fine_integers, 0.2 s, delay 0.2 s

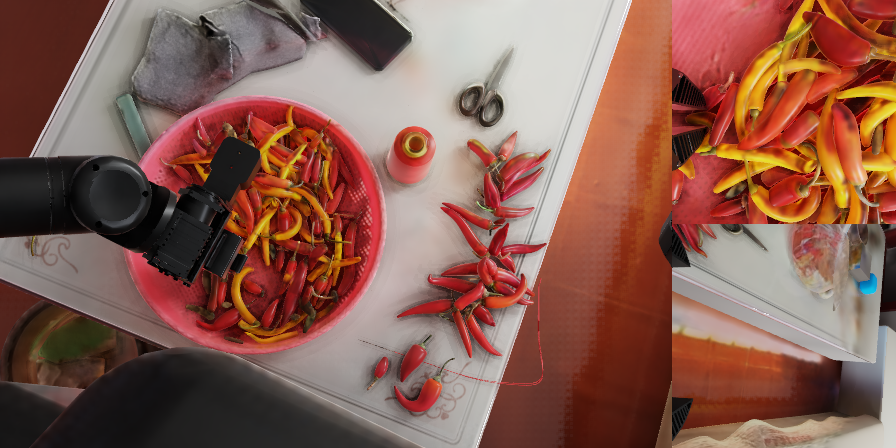R 465 -344 198, 77 22 -59, 26 -97 -2, 94. L 216 199 23, 0 0 -100, -9 -100 0, 14. Camera 155 2 967, 17 7 -98, 37 -93 0
46452,-34355,19792,-26708,-3448,-13431,9440,21551,19874,2262,-31365,1411,-2,1408

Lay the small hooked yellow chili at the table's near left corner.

46452,-34354,19792,-26708,-3448,-13431,9440,21437,19869,2167,-31355,1394,14,76
